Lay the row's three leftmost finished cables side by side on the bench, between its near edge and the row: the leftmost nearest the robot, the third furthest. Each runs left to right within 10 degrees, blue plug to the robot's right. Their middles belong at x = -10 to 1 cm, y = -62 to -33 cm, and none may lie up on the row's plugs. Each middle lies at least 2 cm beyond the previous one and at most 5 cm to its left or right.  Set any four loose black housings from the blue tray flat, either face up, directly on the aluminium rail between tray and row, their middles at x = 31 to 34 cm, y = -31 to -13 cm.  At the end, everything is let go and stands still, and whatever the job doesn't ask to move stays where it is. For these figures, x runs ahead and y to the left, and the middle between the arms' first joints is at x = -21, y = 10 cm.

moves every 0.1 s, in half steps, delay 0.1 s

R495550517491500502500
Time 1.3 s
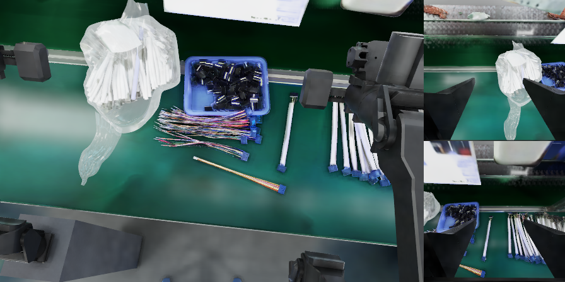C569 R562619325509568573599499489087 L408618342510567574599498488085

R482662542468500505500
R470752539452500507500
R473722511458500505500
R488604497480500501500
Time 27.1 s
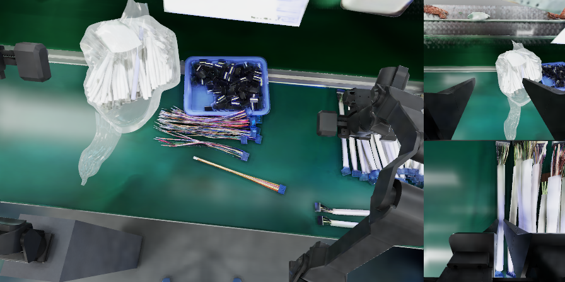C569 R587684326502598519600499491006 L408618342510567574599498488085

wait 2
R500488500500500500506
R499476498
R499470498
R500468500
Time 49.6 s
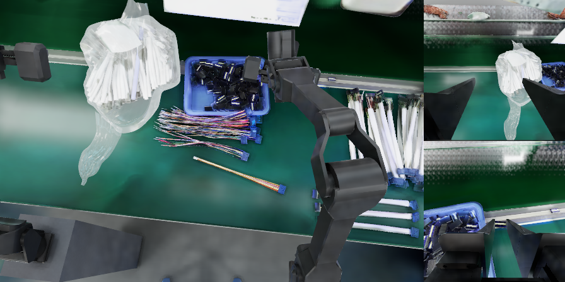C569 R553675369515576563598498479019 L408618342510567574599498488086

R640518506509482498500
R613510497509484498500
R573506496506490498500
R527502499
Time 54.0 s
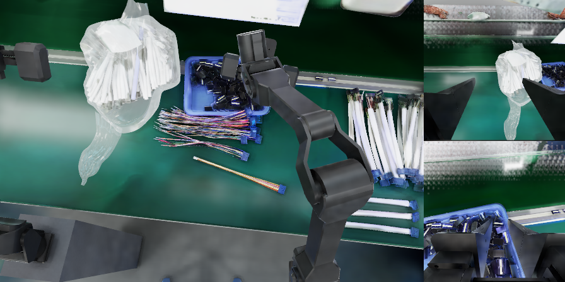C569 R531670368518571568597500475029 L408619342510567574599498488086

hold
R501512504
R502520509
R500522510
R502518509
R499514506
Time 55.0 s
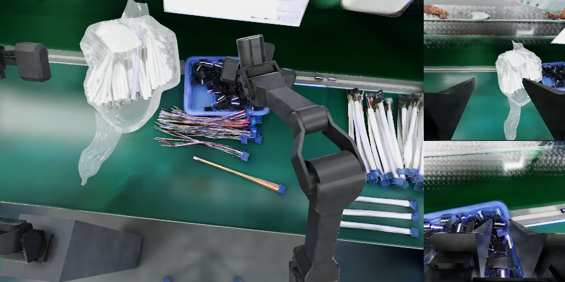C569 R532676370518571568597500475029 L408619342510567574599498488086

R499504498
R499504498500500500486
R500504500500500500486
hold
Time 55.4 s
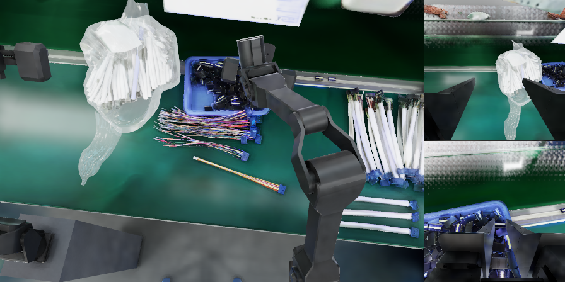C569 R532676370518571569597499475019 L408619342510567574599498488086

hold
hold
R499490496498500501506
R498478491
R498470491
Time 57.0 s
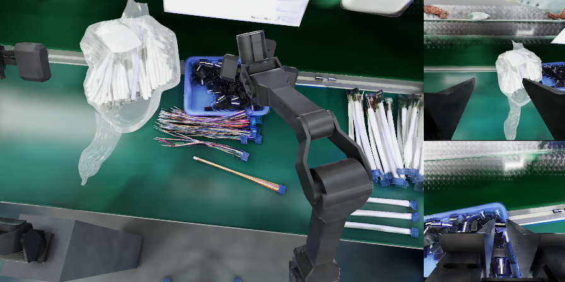C569 R531670368517571568597500476018 L408619342510567574599498488086

R517504505500498500500
R558516512497494500500
R609528518496488498500
R644534514495484497500
R649534504498484497500
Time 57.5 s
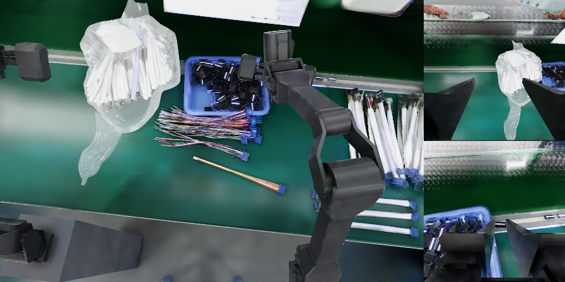C569 R550674371513573567598499482018 L408619342510567574599498488086

R628526498500486497500
R582516494502488499500
R530506496502494499500
R502504499
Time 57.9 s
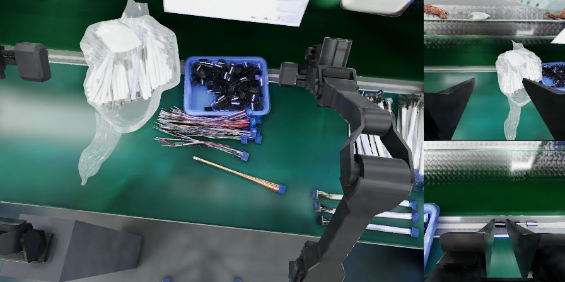C569 R568678370508572569599499489018 L408619342510567574599498488086

R497504500
hold
hold
hold
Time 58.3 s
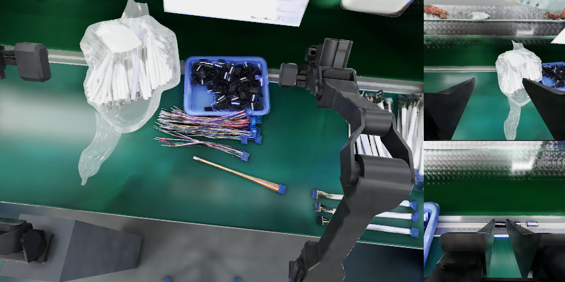C569 R568678370508572569599499489018 L408619342510567574599498488086

hold
R500510503
R501516507
R501514507
R501512504
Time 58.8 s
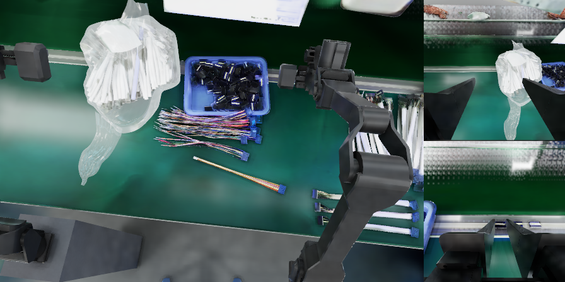C569 R568680370508572569599499489018 L408619342510567574599498488086

R501514502
R500510500
R500504500500500500514
R500500500500500500510
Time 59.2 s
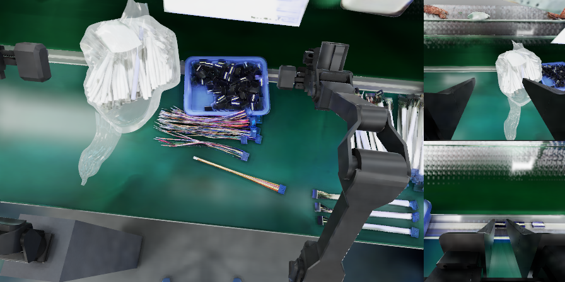C569 R568682371508572569599499489021 L408619342510567574599498488086

R500502500498500501505
hold
hold
hold
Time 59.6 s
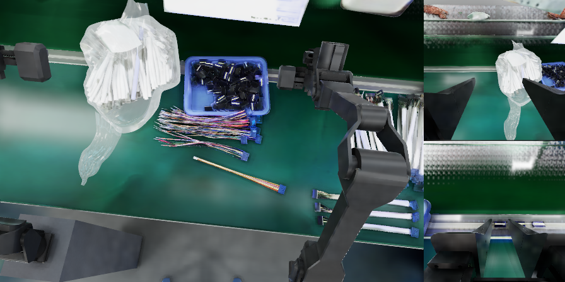C569 R568682371508573568599499489029 L408619342510567574599498488086

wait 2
R499488496
R499476493
R498470491
R500470490
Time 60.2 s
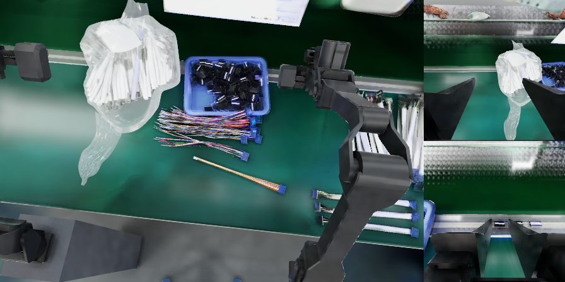C569 R568679370508573568599499489029 L408619342510567574599498488086

R498472491
R501482494
R500492497
R501498502
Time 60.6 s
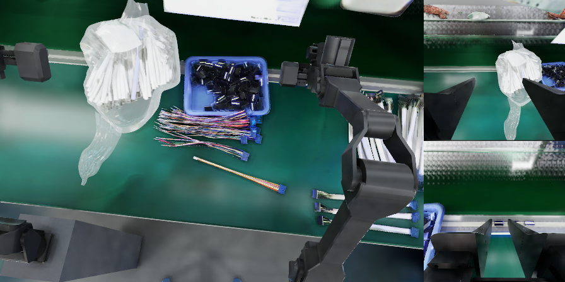C569 R568675369508573568599499489029 L408619342510567574599498488086

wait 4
R483498498500496497500
R436496490496488495500
R382494476491476489500
R342490459488466484500
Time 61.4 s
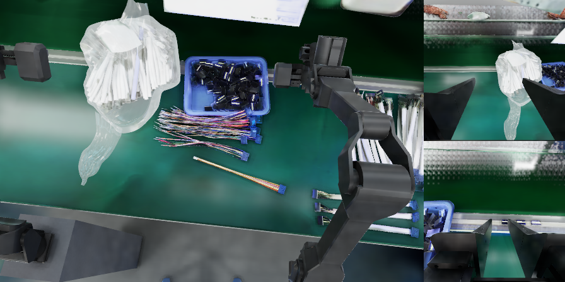C569 R559674368505574568600497495029 L408619342510567574599498488086

R326490439487460480500
R331488425488460479500
R353490420491462479500
R390492429494470482500
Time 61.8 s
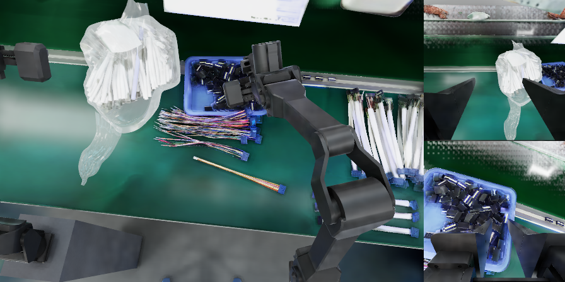C569 R522671353497579561595484527029 L408619342510567574599498488086

R434494453496480488500
R475496481499492496500
hold
hold
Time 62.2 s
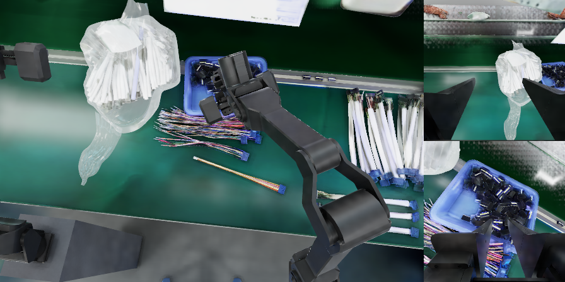C569 R514670348495580559591480535029 L408619342510567574599498488086

hold
hold
R500512503
R499522508
R499526511
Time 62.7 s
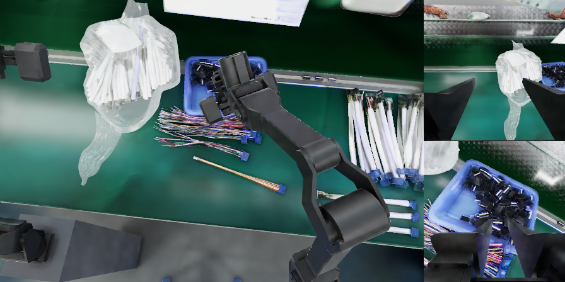C569 R514672348495580560591479535029 L408619342510567574599498488086

R497522510
R498514507
R498514504
R500516503
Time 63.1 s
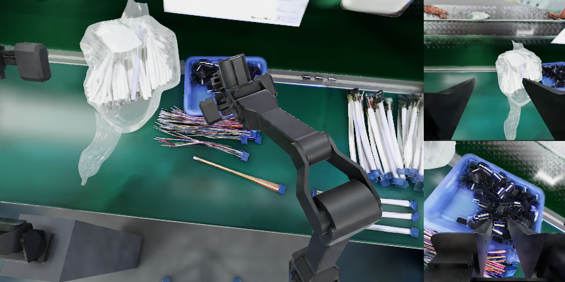C569 R514676350495580560591479535029 L408619342510567574599498488086

R500514500
R502506499
R500502500499500498486
R500502500500500500486
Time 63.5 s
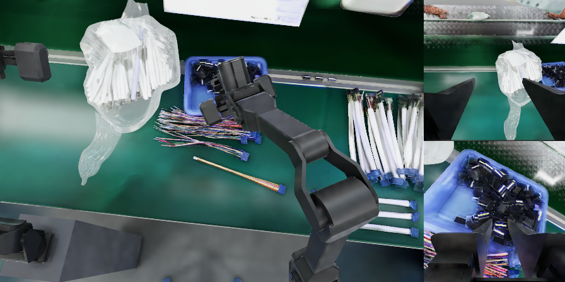C569 R514678350495580559591479535019 L408619342510567574599498488086

R500500500500500500495
hold
hold
R500488497500500500506
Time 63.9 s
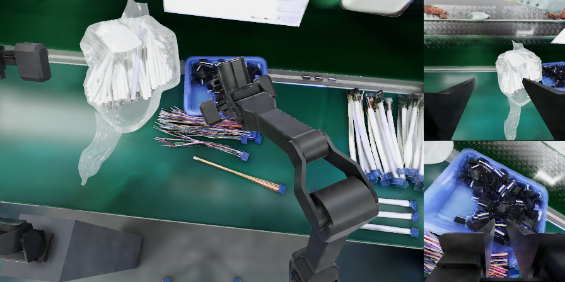C569 R514678350496580559591479535019 L408619342510567574599498488086

R502478493
R502470493
R505470493
R505470493
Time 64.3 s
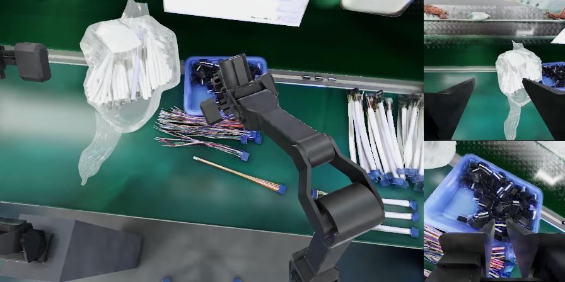C569 R514674348496581559591479535019 L408619342510567574599498488086

R502478496
R500490497
hold
hold
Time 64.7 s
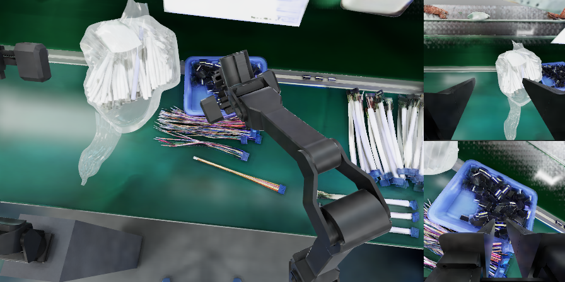C569 R515670348496580559591479535019 L408619342510567574599498488086

hold
R517502515501506502500
R559506548506522511500
R617512586509538521500
R662516601512550528500
R683516592516550526500
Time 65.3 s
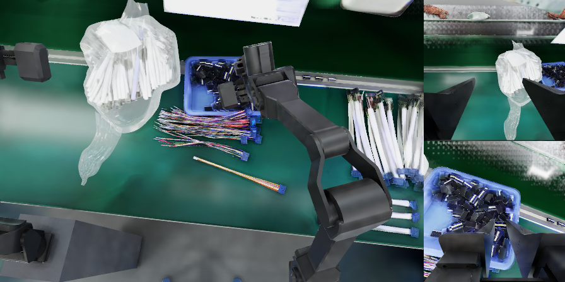C569 R535673362501577564599489512019 L408619342510567574599498488086

R670512569515544522500
R615508539511528514500
R548504515505512506500
R507504502
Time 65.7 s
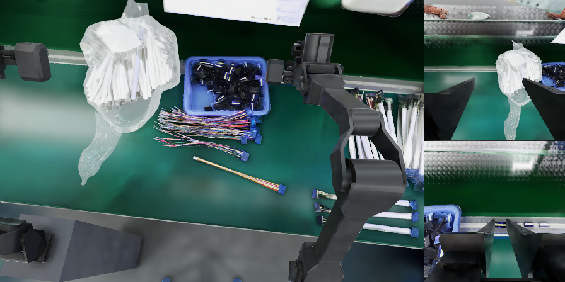C569 R559675371508572569599499489019 L408619342510567574599498488086

hold
hold
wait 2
R500512503
R499522506
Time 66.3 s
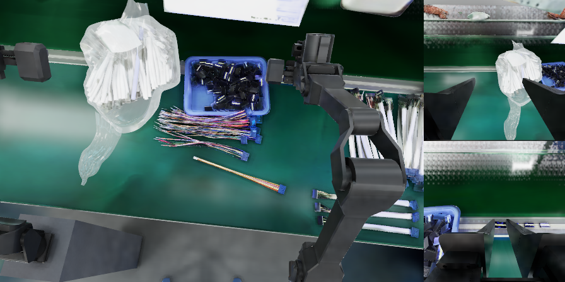C569 R559675371508572569599499489019 L408619342510567574599498488086

R501526507
R501524504
R500518503
R501516502
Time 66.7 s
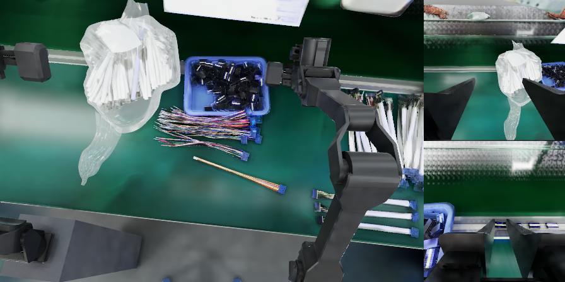C569 R559680372508572569599499489019 L408619342510567574599498488086

R500516503
R500510500500500500514
R499504498500500500510
hold
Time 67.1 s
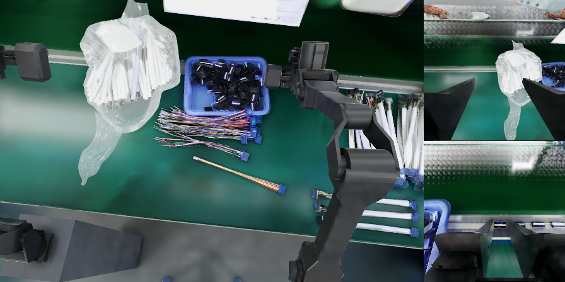C569 R559683372508572569599499489033 L408619342510567574599498488086

hold
hold
hold
hold
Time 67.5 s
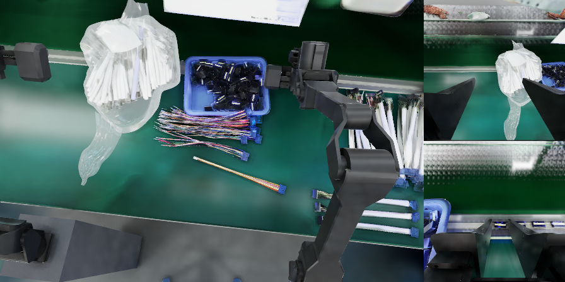C569 R559683372508572569599499489029 L408619342510567574599498488086

hold
R500488497
R499478493
R498470491
R500472490
R499472493
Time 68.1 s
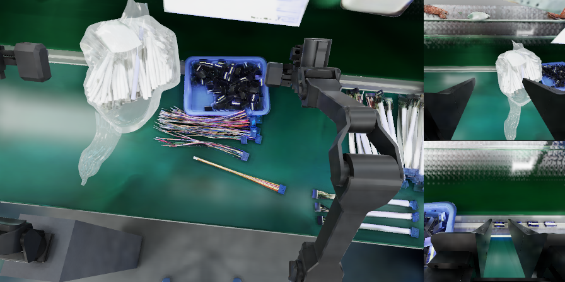C569 R559678371508572569599499489029 L408619342510567574599498488086

R499482496
R499490498
hold
hold
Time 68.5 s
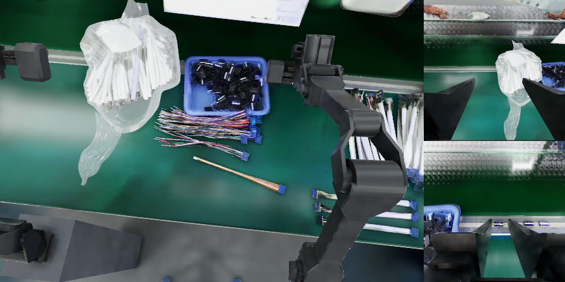C569 R559675370508572569599499489029 L408619342510567574599498488086

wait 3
R506486485
R520458451
R526438423
R522450431
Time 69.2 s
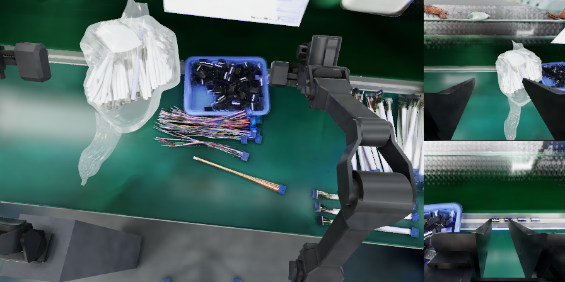C569 R561669364509572569599499488029 L408619342510567574599498488086

R510480467
R499498493
hold
hold
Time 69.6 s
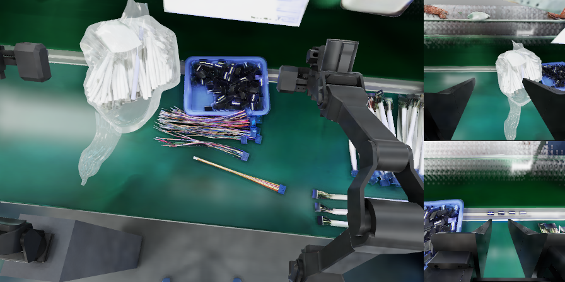C569 R563664358508572569599499489029 L408619342510567574599498488086

hold
hold
hold
hold
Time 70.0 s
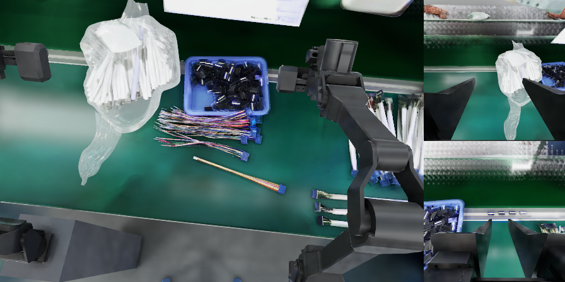C569 R563664358508572569599499489029 L408619342510567574599498488086

hold
hold
hold
hold
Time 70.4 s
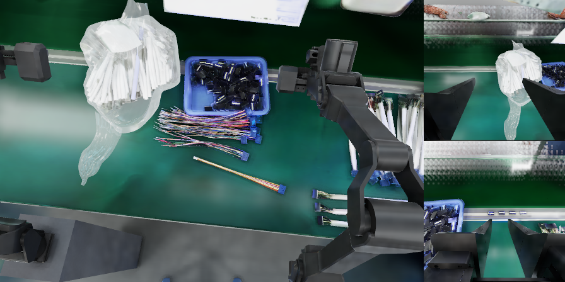C569 R563664358508572569599499489029 L408619342510567574599498488086

hold
hold
hold
hold
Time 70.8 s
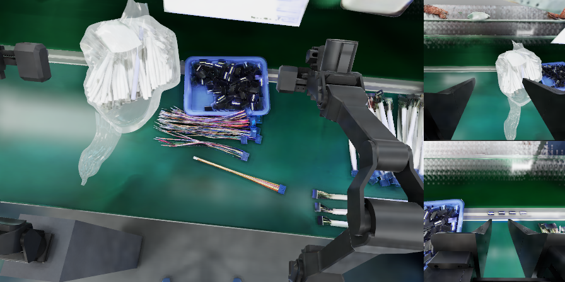C569 R563664358508572569599499489029 L408619342510567574599498488086

done
